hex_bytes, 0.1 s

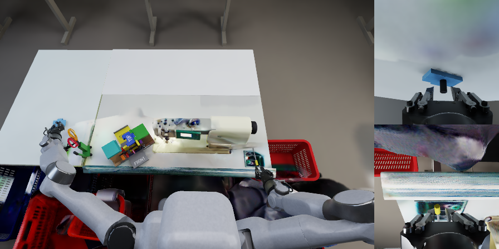R 381 1142 280, -1 74 68, -100 -1 -1, 21. L -856 1136 566, -44 50 74, -84 8 -54, 34. Camera 1171, -2 90 44, 100 2 0

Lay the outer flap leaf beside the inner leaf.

800800800800800800C247FE8078248008008009F0
